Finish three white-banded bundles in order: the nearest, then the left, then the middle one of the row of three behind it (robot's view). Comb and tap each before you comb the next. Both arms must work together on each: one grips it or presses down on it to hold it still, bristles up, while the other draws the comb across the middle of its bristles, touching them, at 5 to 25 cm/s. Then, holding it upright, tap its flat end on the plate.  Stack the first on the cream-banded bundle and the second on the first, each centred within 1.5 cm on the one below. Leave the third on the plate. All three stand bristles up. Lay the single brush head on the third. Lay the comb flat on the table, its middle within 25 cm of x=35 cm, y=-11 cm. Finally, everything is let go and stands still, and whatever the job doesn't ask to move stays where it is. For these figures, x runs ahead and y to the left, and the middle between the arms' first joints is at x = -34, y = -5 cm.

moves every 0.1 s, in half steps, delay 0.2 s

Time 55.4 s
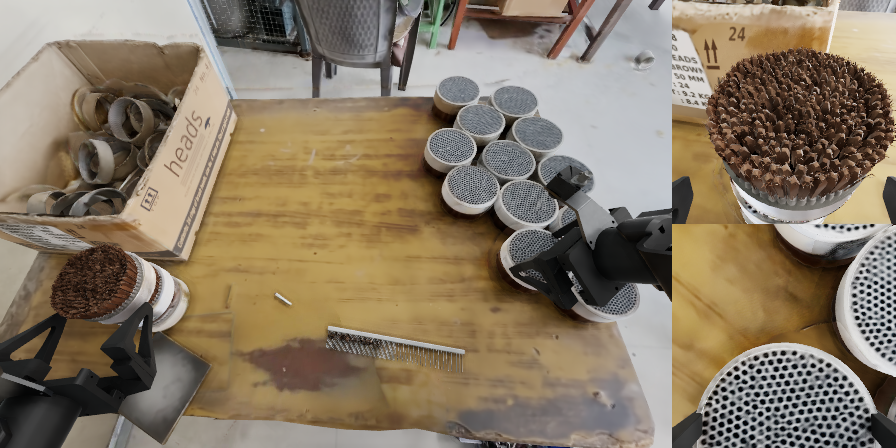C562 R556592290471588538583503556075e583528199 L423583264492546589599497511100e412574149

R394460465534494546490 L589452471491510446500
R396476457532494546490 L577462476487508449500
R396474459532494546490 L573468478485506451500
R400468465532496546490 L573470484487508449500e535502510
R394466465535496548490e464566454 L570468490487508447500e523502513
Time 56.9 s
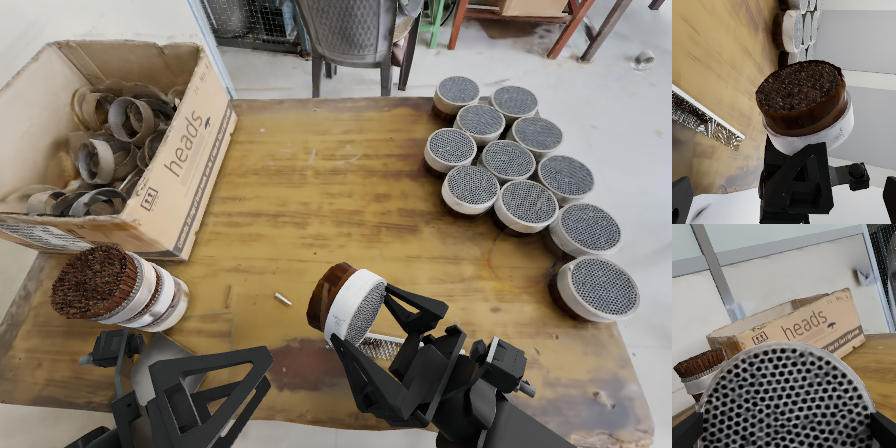C562 R494575268428477566557534575075e566561174 L478572253580526554515404523100e435575153

R506494500 L569522557489508483500
R504494500 L560524569496502494500
R504496500 L555516559e493486568
R504496500 L552512545e485486561
L527514521500506504500
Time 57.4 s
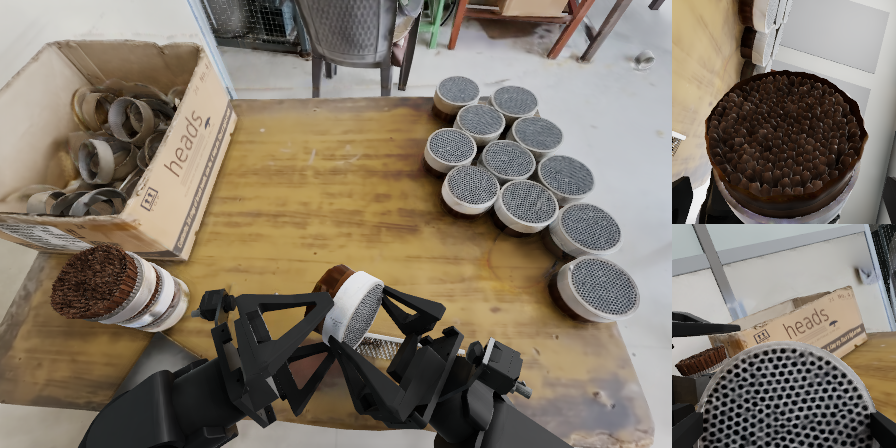C562 R494575268428477566557534575075e565561174 L493575266585511551494405531100e439573164

L501508510
hold
L502494502
L502494502
L502494502
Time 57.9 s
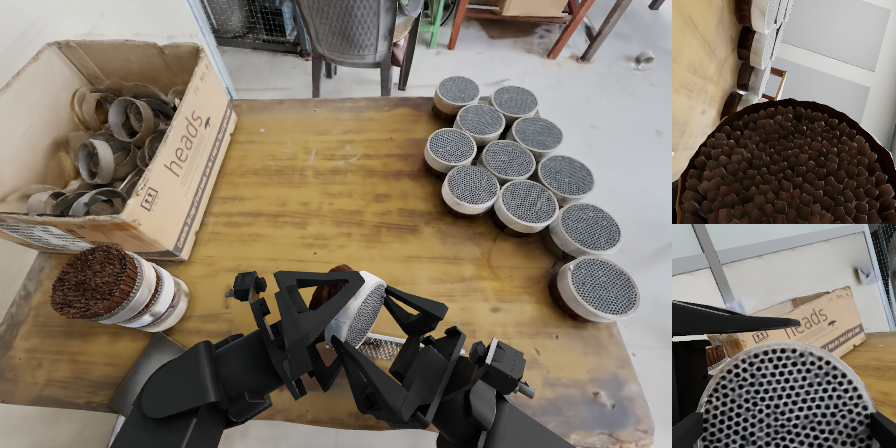C562 R494575268428477566557534575075e566561174 L497577269586513549497405531100e438572170

L502494502
L502494502
L502494502
L502494502
L502494502
L502496502
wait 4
L500500500500500500461
L500500500500500500461
L500500500500500500475
L500500500500500500486
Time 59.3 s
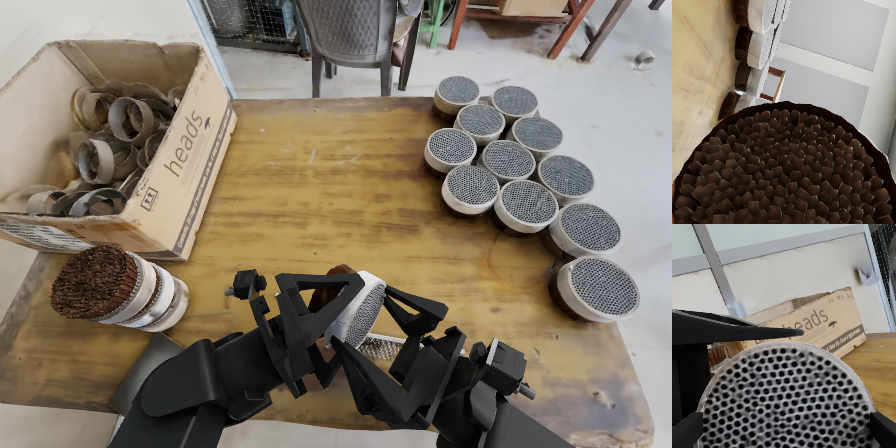C562 R494575268428477565557534575075e566561174 L497577269586513549497405531075e438572170

L500500500500500500486
L500500500500500500486
R502502500498500500526
R502502498498500500526
R523504483500500498518 Le474500507
R544506468498498496500 Le466498510
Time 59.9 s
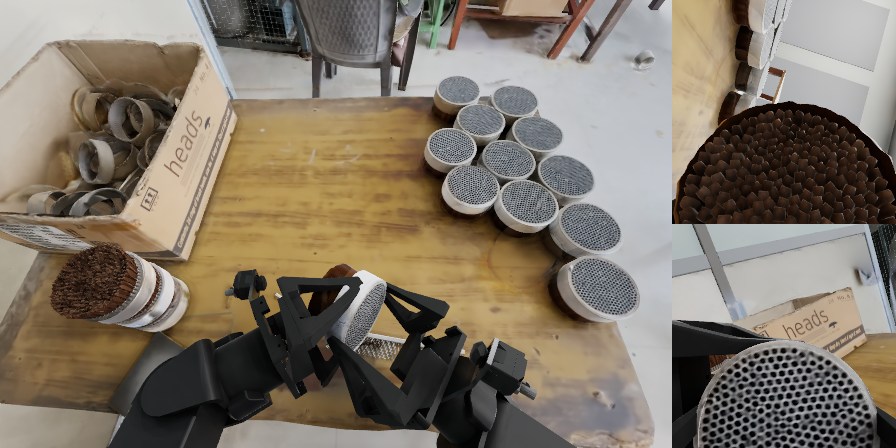C562 R494575268428477565557534575096e568560173 L497577269586513549497405531075e436572170

R556518465493492476496 L471518487517508521490
R553522473490484456500 L447518485534510530490
R537510486492480452492 L435530473538512536490
R524510491492478452494 L434530467538512534490
R512502499492478454492 L442532463536514532490e411494479
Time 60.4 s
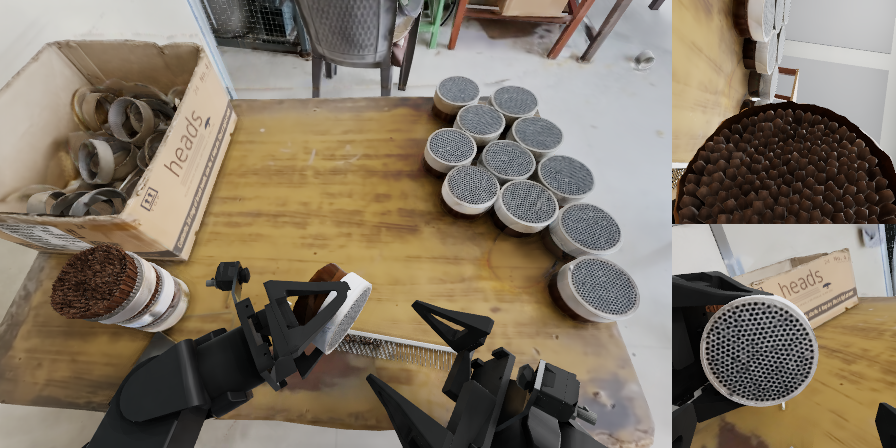C562 R507582260420504559558526577092e578556170 L488578269586518548516402510075e425571171

R512500503492478454495 L444528465536514532490
R518506501492478452492 L440528469538512534490
R518510501492478452494 L440526467538512532490
R516508501490478452491 L444526465538514532490
R516510503490478452494 L442524467538512530490
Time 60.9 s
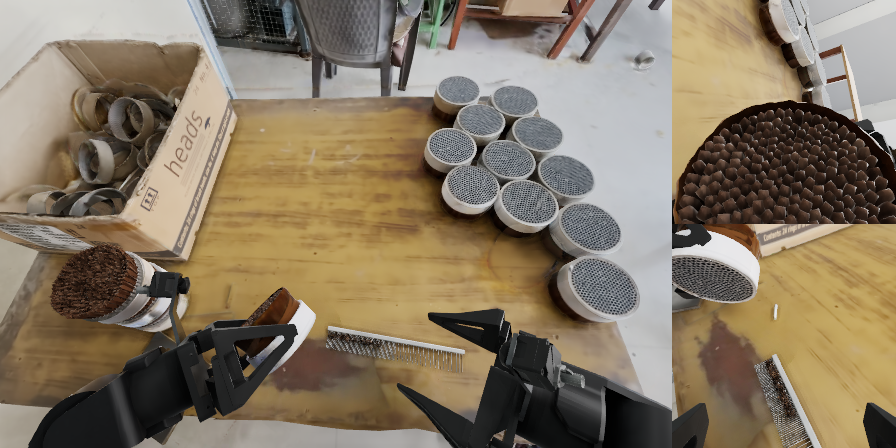C562 R512587258421546540549511586079e587545176 L473585263584530546546416471075e405568168

R518510503492478452492 L440526467536512530490
R520514503489480450495e490472545 L442528465536512530490
R522516503490480452492e484474547 L442526465535514528490
R516516505490480454494 L442524463535514528490
R510524505488480453492 L438526465536512530490
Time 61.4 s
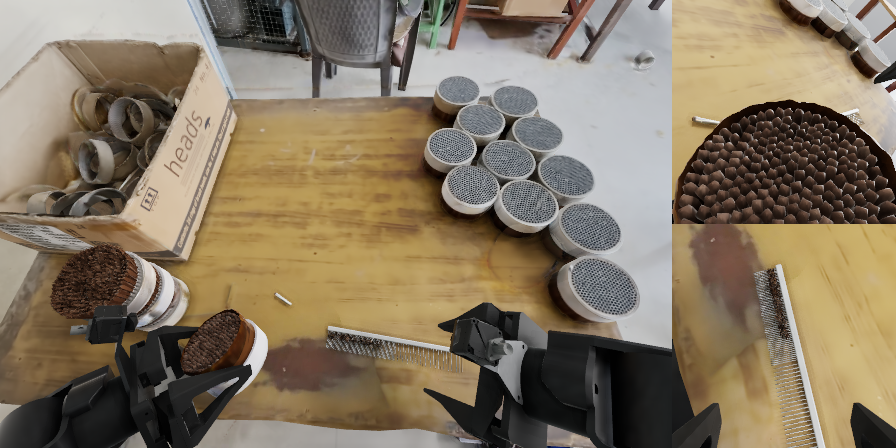C562 R519592256445581519534502594066e587537187 L458591257579538548562452438075e390563164

R510528505488480453495 L442522463535514528490
R508542504490484462494 L446518463537514526490
R506552506493488472500 L448514465537514526490
R506538502495494484500 L474506467519510511490
R500514504498500494500 L501496476502506498490
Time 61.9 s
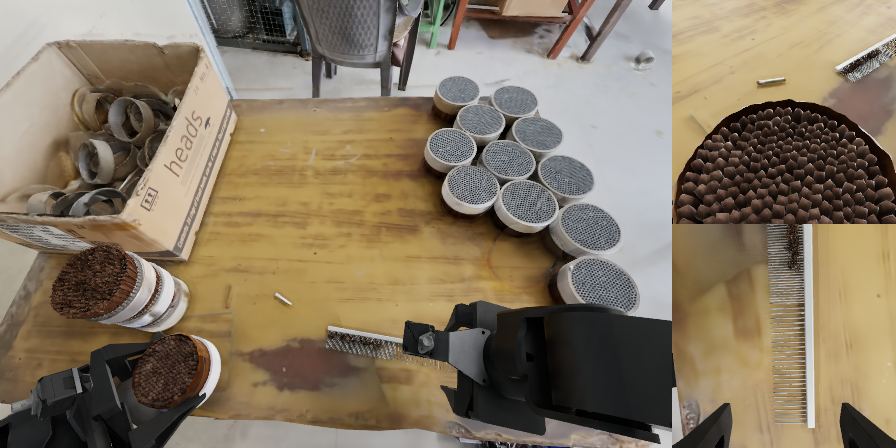C562 R523601256476597504518500598055e581533197 L440598253570544556562500422075e378557160

R500498508 L517490485500504492490
R500496506 L517490487500504492490
R498496508 L515492487500502492490
R500496508 L515492487500502492490
R498498506 L511496489
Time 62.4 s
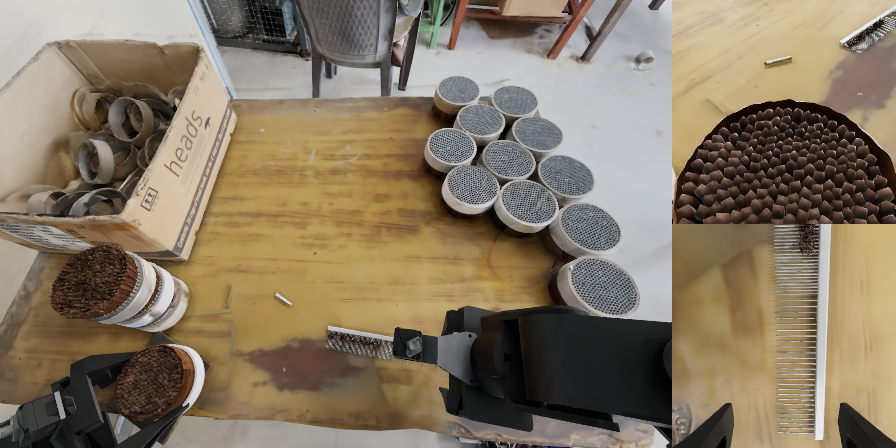C562 R523603255478598503517501598055e579533199 L439598251570545555561502421075e375555158

R496500502 L506500492
R496500500 L502500494
hold
hold
hold
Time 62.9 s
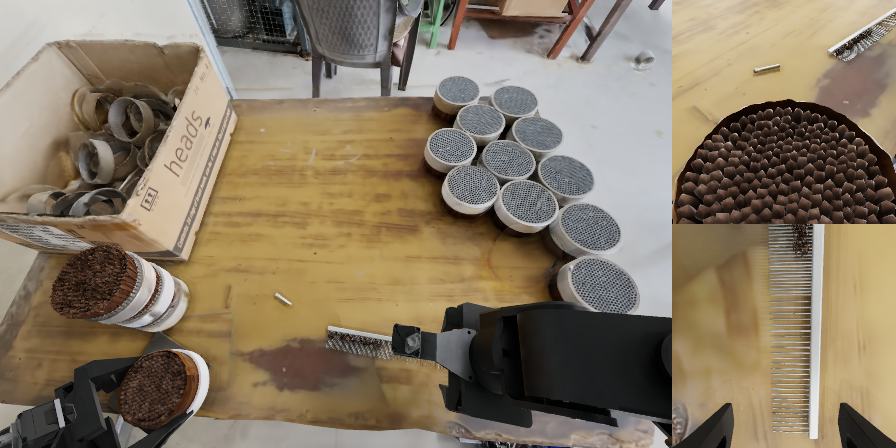C562 R523603256479598503517501598055e579533199 L440597250572543555561500420075e375555157

hold
R498506500
R494512500
R494512500
R496514500
R498516500
R500514498
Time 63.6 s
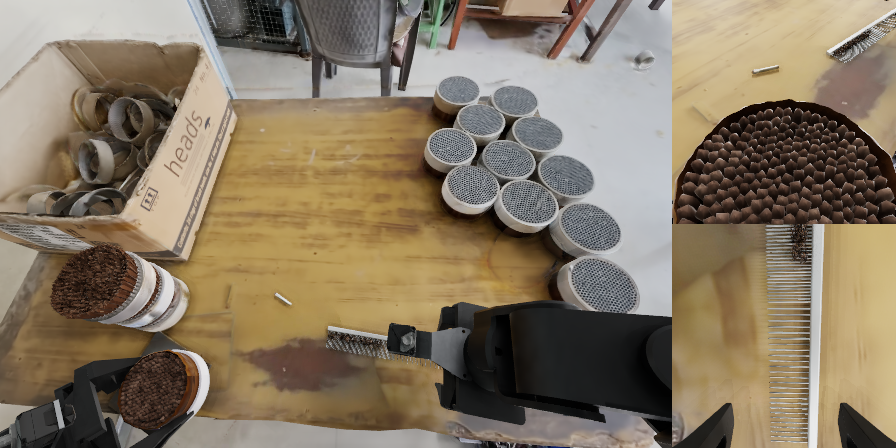C562 R522605257478598503517501598055e578533200 L440597250572543555561500420075e375555157

R498514496
R500518496
R500520494
R502522494
R502522494
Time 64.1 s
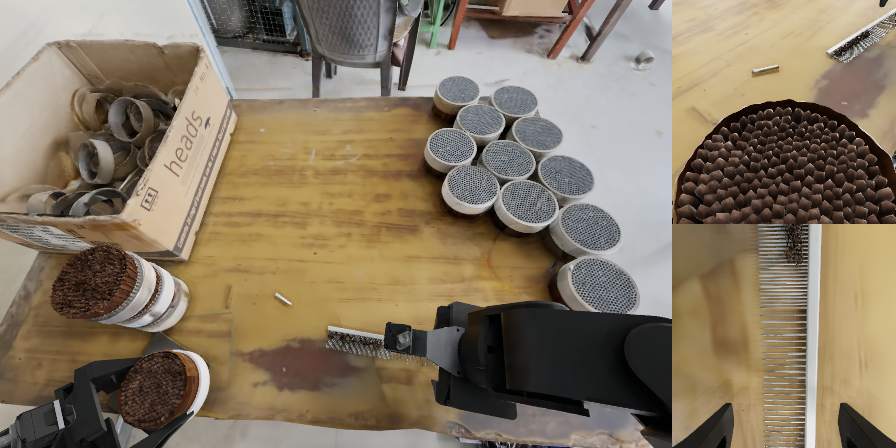C562 R522607257479598503517500598055e576534201 L440597250572543555561500420075e375555157

R502522494
R500520494
R500520494
R500500500500500500500
hold
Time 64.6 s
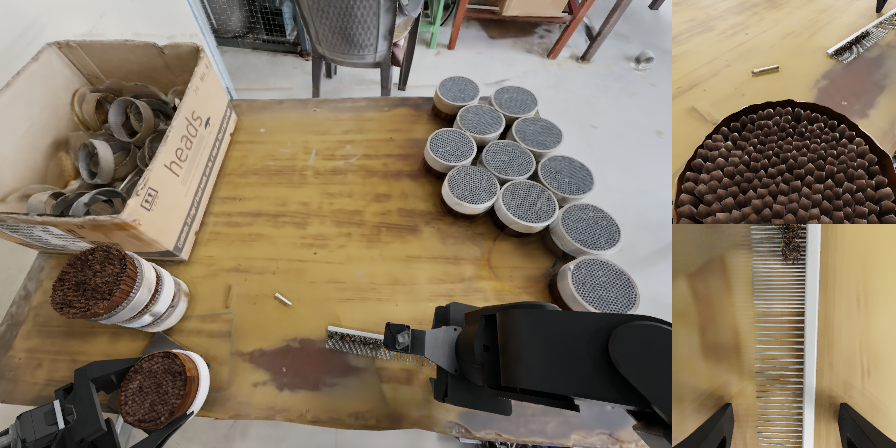C562 R522609258478597504516500599055e575534201 L440597250572543555561500420075e375555157

hold
R500506494
R500506494500500502460
R500504498500500502460
R502502498500498500469
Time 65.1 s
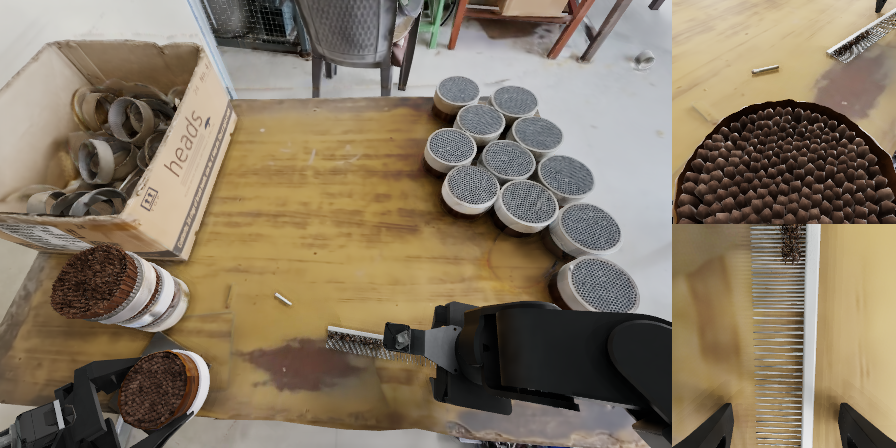C562 R521609258478597504517500599041e575534201 L440597250572543555561500420075e375555157

R502502498500500498481
R502502500500500498481
R500502498500498500481
hold
R500476498
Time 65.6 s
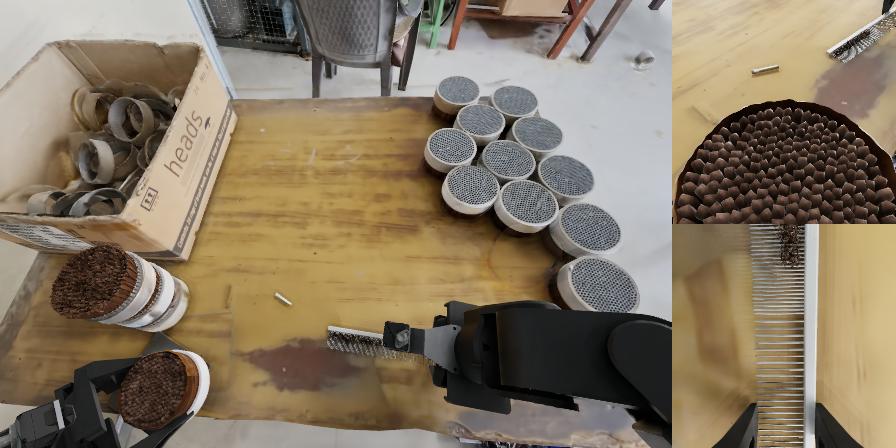C562 R521609258478597505517499599029e576534201 L440597250572543555561500420075e375555157

R500448498
R460420504524494499490
R432408505544492494490
R391408490550484497490
R379426480554480495490
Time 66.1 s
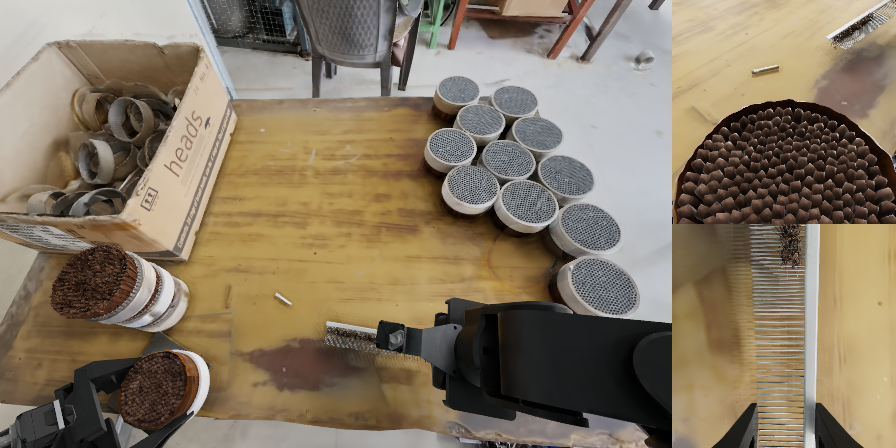C562 R519598260486598517517485597029e576535200 L440597250572543555561500420075e375555157

R373430478554480495490
R369426477552478495490
R369432477550480493490
R369438477548482494490
R374478472528486499490
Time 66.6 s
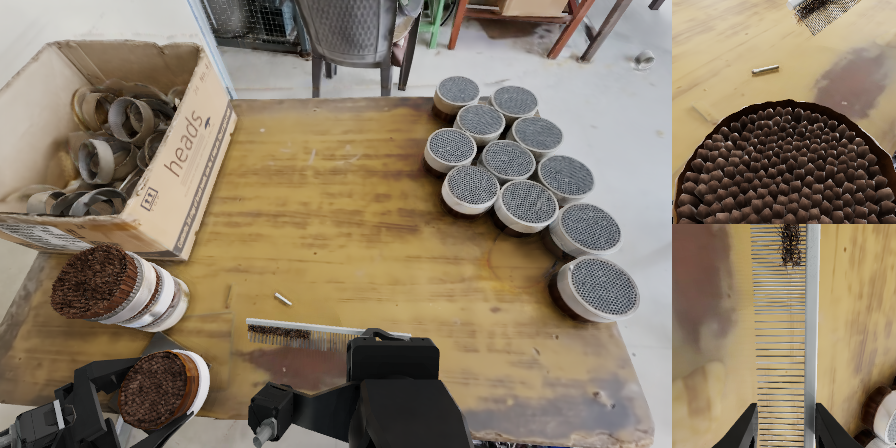C562 R494581260493579561501439579029e569542198 L440597250572543555561500420075e375555157

R386514470508492504490e414542500
R439540483e445536487
R482556491
R512534503
R512518503
